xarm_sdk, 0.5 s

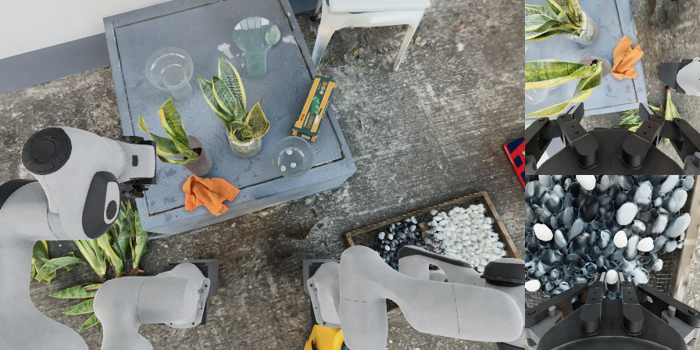R -10 -648 78, 0 1 -100, -96 -27 0, 18. L 325 278 721, 20 2 -98, -98 -1 -20, 85. Camera 127 -37 1394, 26 2 -97, -1 -100 -2
right.set_servo_cartesian([-9.9, -647.6, 78.4, -179.8, 0.4, -74.3])
right.set_gripper_position(182)
left.set_servo_cartesian([325.3, 277.7, 720.6, -168.3, 1.1, -89.1])
left.set_gripper_position(849)

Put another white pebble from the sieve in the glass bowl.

right.set_servo_cartesian([18.9, -632.4, 163.7, -179.8, 0.3, -74.3])
right.set_gripper_position(0)
